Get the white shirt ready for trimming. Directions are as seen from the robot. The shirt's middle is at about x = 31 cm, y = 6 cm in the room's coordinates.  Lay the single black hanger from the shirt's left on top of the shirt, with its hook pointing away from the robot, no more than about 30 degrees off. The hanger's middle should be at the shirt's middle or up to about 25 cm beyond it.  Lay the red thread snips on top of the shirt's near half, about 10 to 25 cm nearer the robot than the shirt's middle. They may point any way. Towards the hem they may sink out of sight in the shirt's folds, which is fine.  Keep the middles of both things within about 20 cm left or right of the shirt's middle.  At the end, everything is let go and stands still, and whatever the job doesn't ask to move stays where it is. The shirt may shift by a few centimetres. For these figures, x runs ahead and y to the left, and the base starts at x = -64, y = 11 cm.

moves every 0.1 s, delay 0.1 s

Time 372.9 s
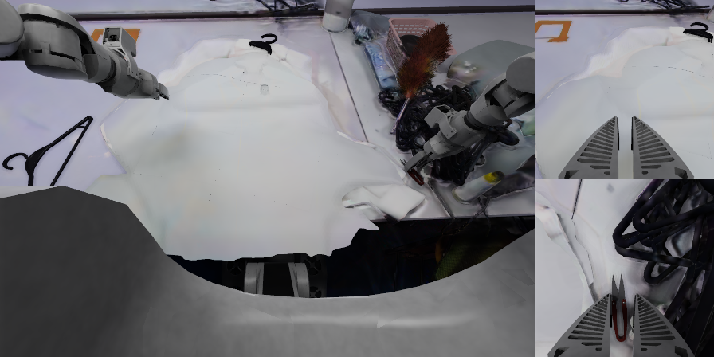C561 R627664353498599510597499526037e624555274 L418614389499578563600501501021e382500275 E500560

R499503499
R499503499
R500503499
R500504498
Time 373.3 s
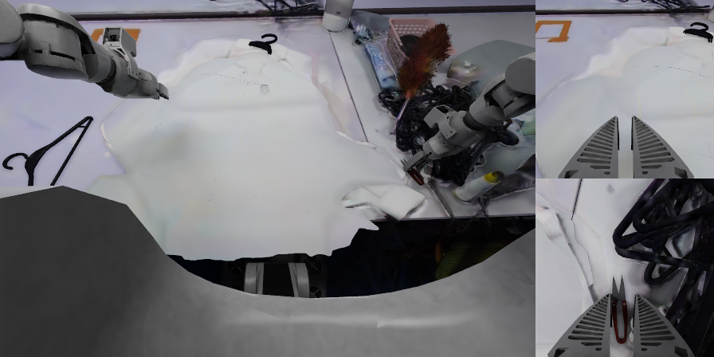C561 R627664354498599510597499526037e624555274 L418614389499578563600501501021e382500275 E500560

R500504498e502496499
R500504498e503495500
R500500500500500500500
R500500500
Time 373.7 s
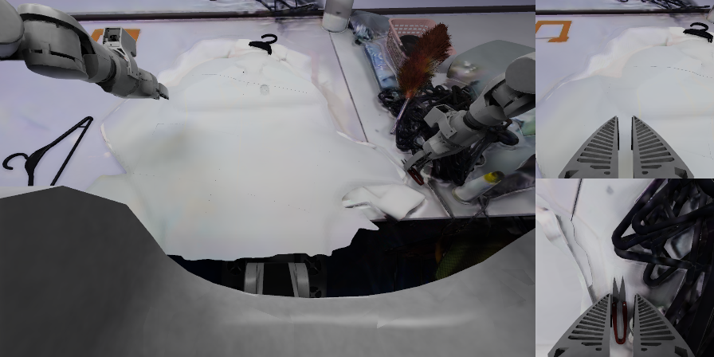C561 R628663356498599512597499526037e624555274 L418614389499578563600501501021e382500275 E500560

R498505494
R498506492
R499506493
R499505493
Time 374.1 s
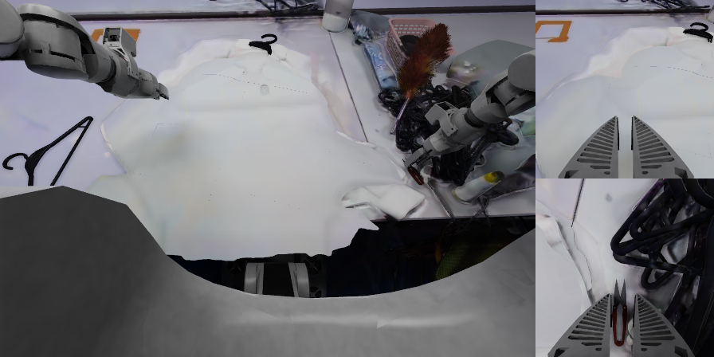C561 R627662356498599512597498526037e624555274 L418614389499578563600501501021e382500275 E500560

R499505493
R498505490497500501500
R497503489496500501500
R499502491497500500500
R500499497
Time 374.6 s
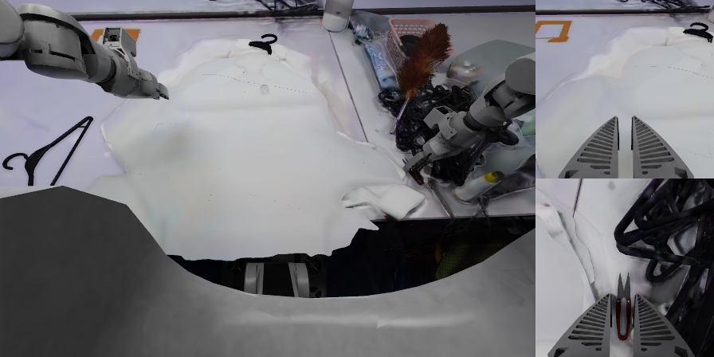C561 R627664352497600509597500526037e624555274 L418614389499578563600501501021e382500275 E500560

R501499498
R501501498
R500503498
R499505498
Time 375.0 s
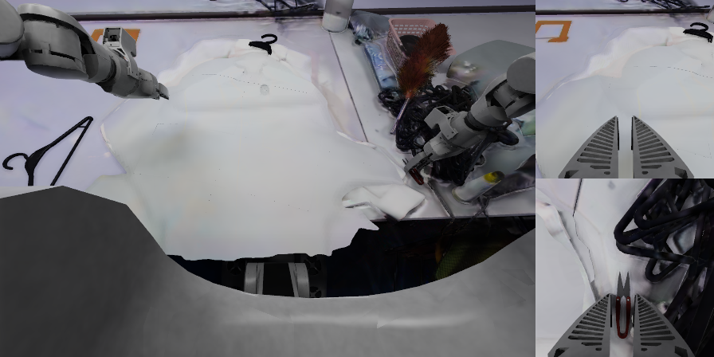C561 R627664352498600509597500526037e625555273 L418614389499578563600501501021e382500275 E500560

R499505498
R500505498e502496502
R501505497e502495502
R500500500500500500500 B500500500
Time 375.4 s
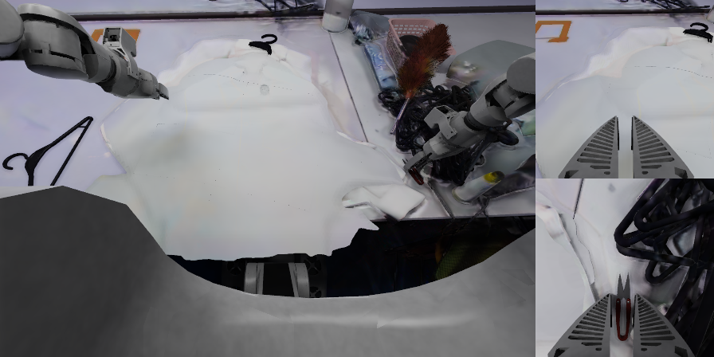C561 R626664353497599510597500526036e625555273 L418614389499578563600501501021e382500275 E500560

R500500500
R498507492
R499504495
R499502497
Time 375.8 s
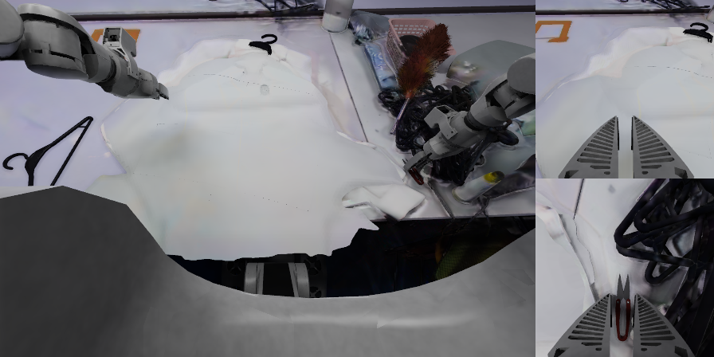C561 R627664353498599511597500526036e625555273 L418614389499578563600501501021e382500275 E500560

R499502498
R500502498
R500502498
R500502498499500500495
R500502498499500500495
R500501499499500500490
R501501499499500500490
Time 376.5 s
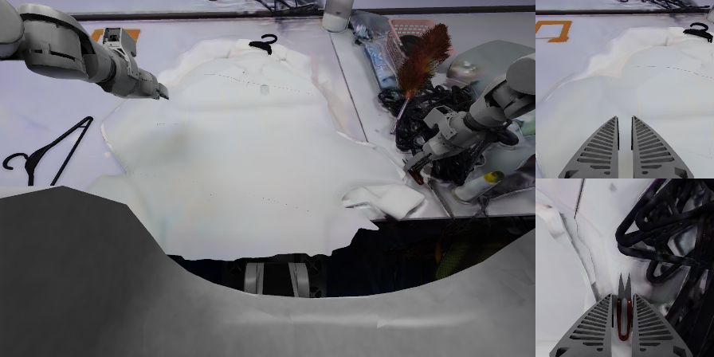C561 R626664353497599510597500526030e625555273 L418614389499578563600501501021e382500275 E500560

R500501500500500500490
R500499502500500500490
R500499502500500500490
R500499502500500500492
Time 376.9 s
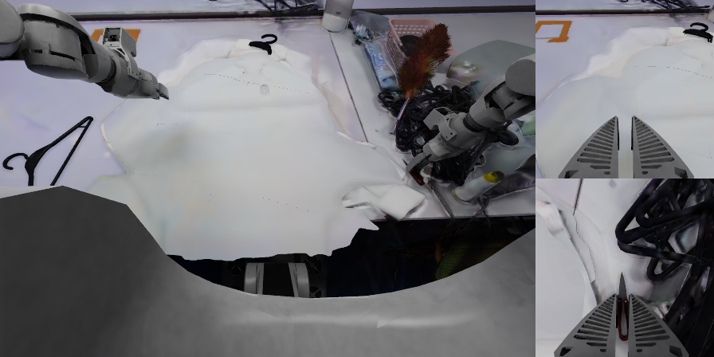C561 R626664352497600509597500526017e624555273 L418614389499578563600501501021e382500275 E500560

R500499502500500500495
R500499502500500500495
R500499502500500500505
R500499502
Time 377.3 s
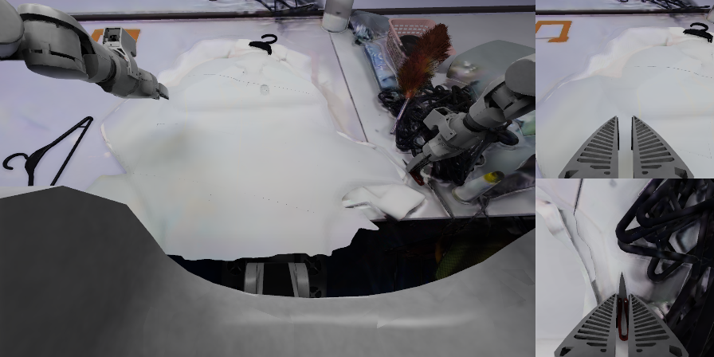C561 R626664352497600509597500526017e624555273 L418614389499578563600501501021e382500275 E500560

R500499502
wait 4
R498500500
R495500500
R494499502
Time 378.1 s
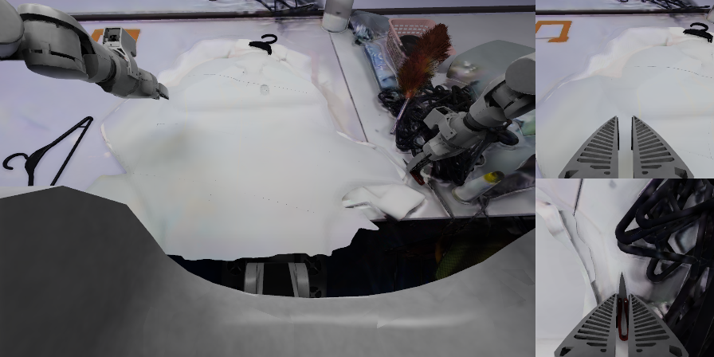C561 R626664352498600509597500526017e624555273 L418614389499578563600501501021e382500275 E500560

R493498502
R495495502
R497492502
R498486502
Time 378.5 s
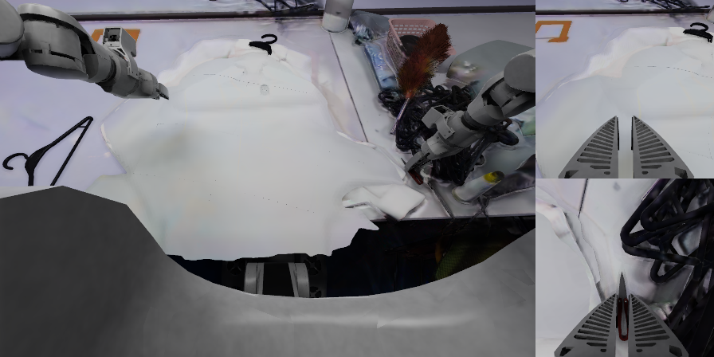C561 R624663352497600508597500526017e624555274 L418614389499578563600501501021e382500275 E500560

R500481503e506487501
R501478503e507485501
R503473506
R501483504
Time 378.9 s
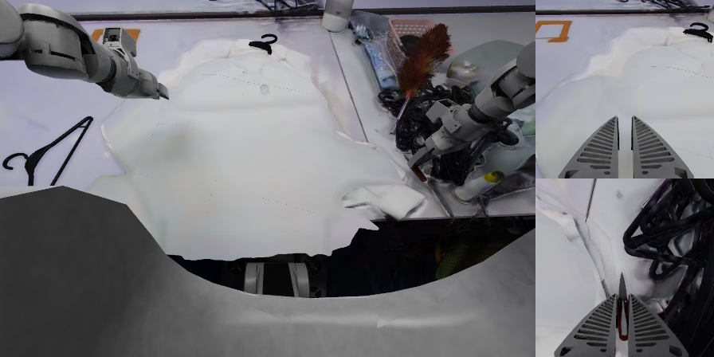C561 R624656352497600508597501526017e626552274 L418614389499578563600501501021e382500275 E500560

R500493503
R499498503
R499498503
R499498503
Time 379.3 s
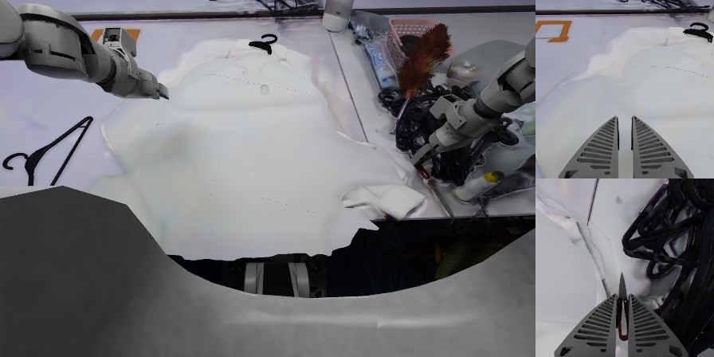C561 R624654352497600508597500526017e626550274 L418614389499578563600501501021e382500275 E500560

R499499502
hold
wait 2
R499491500
R499482500
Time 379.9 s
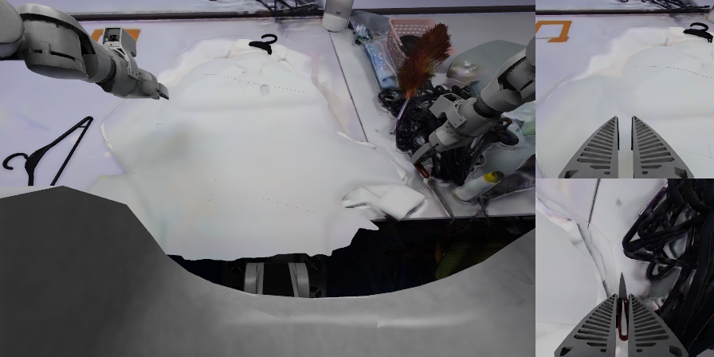C561 R624652353497600509597501526017e627548274 L418614389499578563600501501021e382500275 E500560

R498463500501498500500
R496449500501497500500
R483446500502495499500
R470437512505494498500
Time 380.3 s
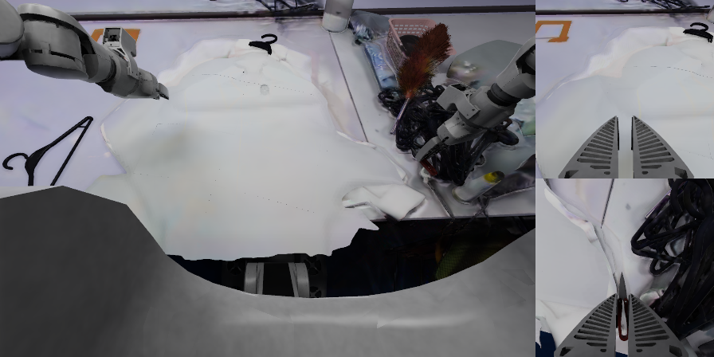C561 R620642348496600506596502529017e629542273 L418614389499578563600501501021e382500275 E500560

R453450518507492498500
R439464517508491499500e499484510
R436483510507491499500
R436499502504491499500
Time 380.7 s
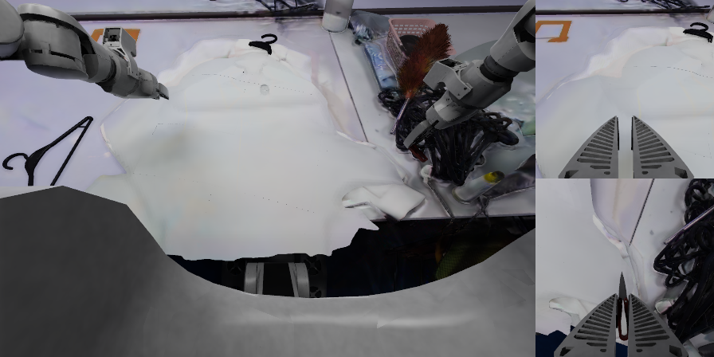C561 R598627351497599513592498540017e630532277 L418614389499578563600501501021e382500275 E500560

R435503499503491499500
R435503499503491499500
R434503499503492499500
R432502498502491500500
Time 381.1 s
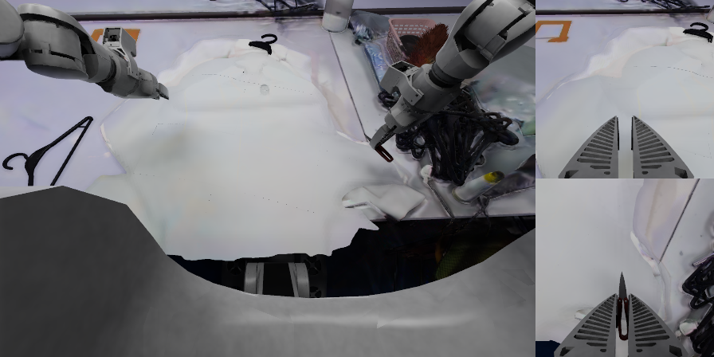C561 R576627350497599516587495549017e627533283 L418614389499578563600501501021e382500275 E500560

R432502498502491500500
R433503497503491499500
R432503497503491499500
R431503496502491500500
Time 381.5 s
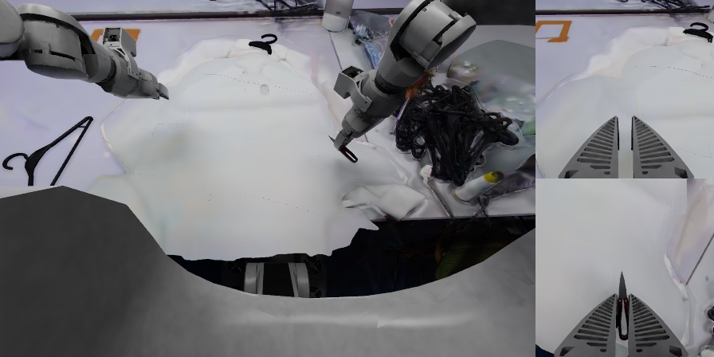C561 R550628350496598519581492558017e618535296 L418614389499578563600501501021e382500275 E500560

R431503496502491500500
R433503497503492500500e458483540
R433501500504492500500
R431500501504491500500
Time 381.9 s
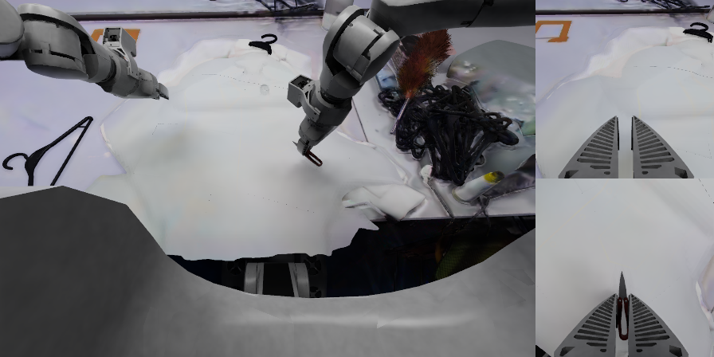C561 R524630348494597522574490567017e603533311 L418614389499578563600501501021e382500275 E500560

R436510498502492499500e444495529
R439517497502493499500e443499523
R448519497502494500500
R458521497501495500500
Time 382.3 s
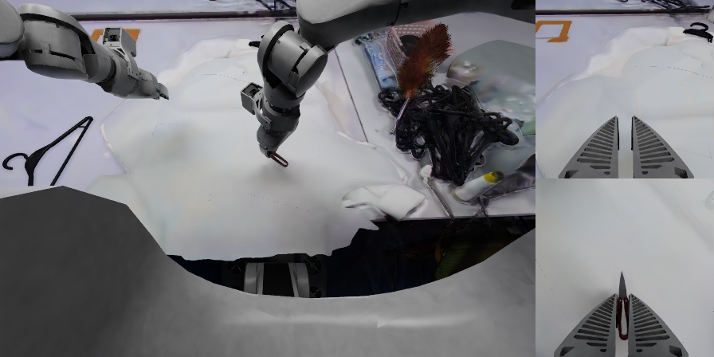C561 R499633348492596525566486574017e584531321 L418614389499578563600501501021e382500275 E500560

R474521493e471500506
R484519491499498499500e480493505
R491505500
R495500502
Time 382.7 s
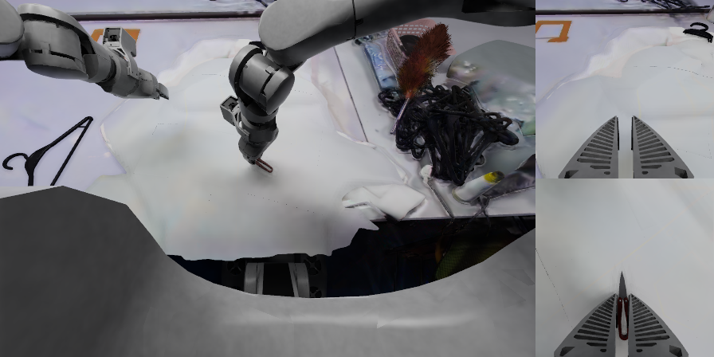C561 R490639347492596525563485576017e573531324 L418614389499578563600501501021e382500275 E500560

hold
R501502501
R501502501
R501502501
hold
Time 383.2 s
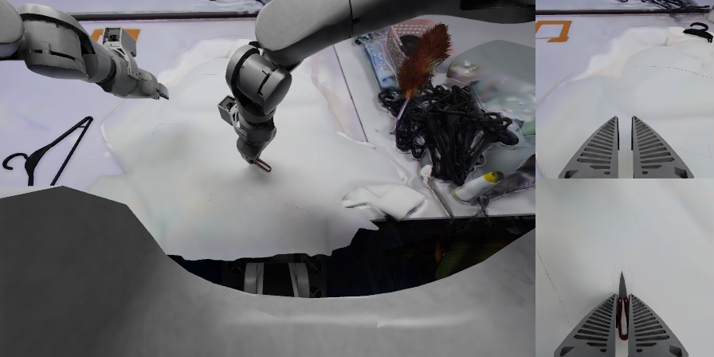C561 R489638347492596526563485576017e572530324 L418614389499578563600501501021e382500275 E500560

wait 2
R500503500
R500506500
R500507500e496488503
R499507499e495482503
R497500503
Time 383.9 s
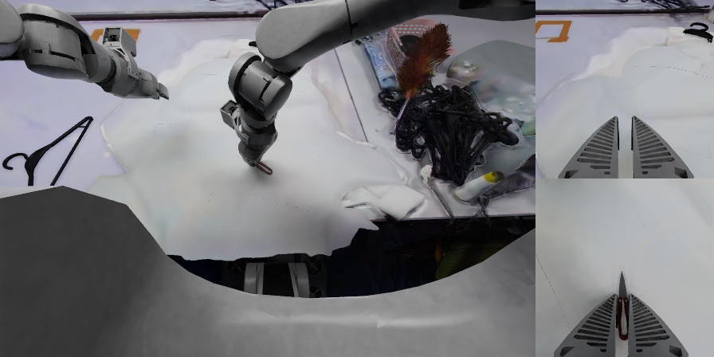C561 R490641346492597525563485576017e571529324 L418614389499578563600501501021e382500275 E500560

R498502503
R500506501e495488502
R499505500e494485502
R497501503
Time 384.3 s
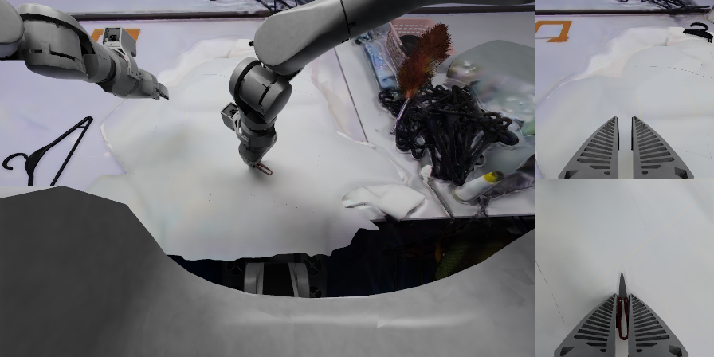C561 R490643346492597525563485576017e570525325 L418614389499578563600501501021e382500275 E500560

R498503502
R500504501e496491501
R500505500e495490501
R498503501
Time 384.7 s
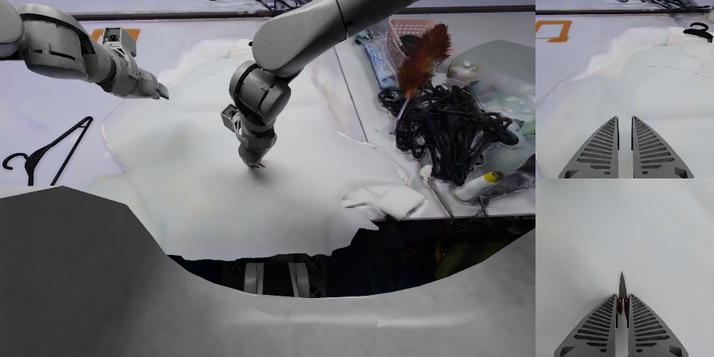C561 R490645347492596525563485576017e568522325 L418614389499578563600501501021e382500275 E500560

R499503500
R499504500
R500506500e495494501
R500506499e495493501
